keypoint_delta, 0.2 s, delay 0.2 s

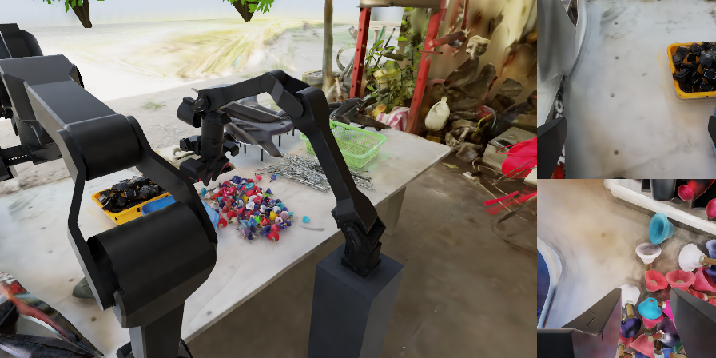R -165 446 799, -15 98 9, 51 -1 86, 29. L -367 237 483, -52 65 55, 73 0 68, 86. Camera 518, 0 48 87, 100 0 0

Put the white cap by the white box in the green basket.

R493513507497501498502500506 L500500500500500500500499500
